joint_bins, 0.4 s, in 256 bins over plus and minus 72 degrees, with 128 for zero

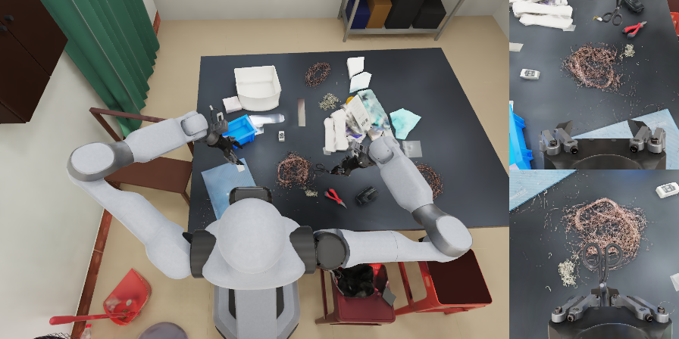R joints -132 -1 94 101 31 -26 -71, 396 -372 125, 16 40 -90, 93 -37 1, 9. L joints -69 -49 106 -104 -79 23 39, 447 37 216, 3 -54 -84, -100 -6 1, 82. Camera -142 -8 1231, 46 -1 -89, -4 -100 -1

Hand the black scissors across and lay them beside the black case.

128 144 129 115 124 132 125 0 125 133 131 130 133 126 134 236
